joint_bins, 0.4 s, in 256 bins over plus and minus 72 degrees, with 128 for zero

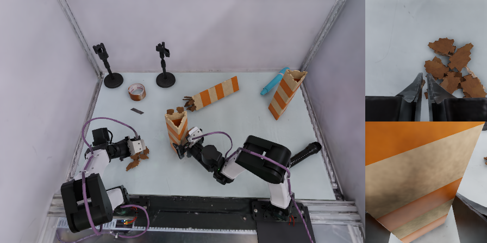R joints 62 113 35 74 18 1, 272 80 94, 73 68 -4, 68 -73 1, 73. L joints 19 66 26 -25 43 88, 248 291 54, 51 -57 -64, -86 -32 -41, 4. Camera -184 21 963, 53 6 -85, 4 -100 -4

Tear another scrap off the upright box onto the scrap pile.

128 128 128 128 128 128 199 128 128 128 128 128 128 0
